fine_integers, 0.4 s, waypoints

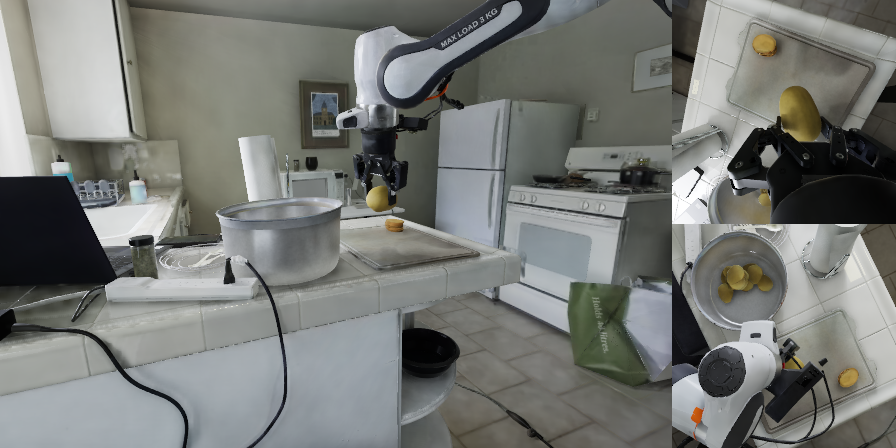R 693 38 131, 13 -23 -96, -98 8 -16, 68. Camera 219 692 243, 67 -71 -21, -73 -68 -3
69297,3770,13148,20535,-22626,4096,6767

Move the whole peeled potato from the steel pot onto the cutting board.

67536,612,8485,20648,-22696,4217,3929
